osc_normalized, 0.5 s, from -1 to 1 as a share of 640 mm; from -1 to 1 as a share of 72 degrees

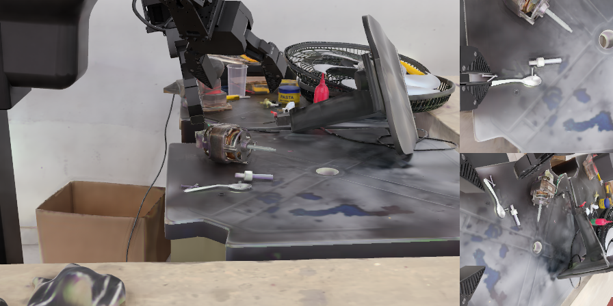R 327 -295 232, 30 64 -71, 91 -42 0, 96. L 255 -105 137, 17 -10 -98, -4 -100 9, 11. Camera 232 -1278 428, 7 95 -30, 100 -7 0

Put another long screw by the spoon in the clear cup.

[0.000, 0.000, 0.000, 0.000, 0.000, 0.000, -0.79, -0.043, -0.001, -0.005, 0.012, -0.002, -0.070, 0.82]
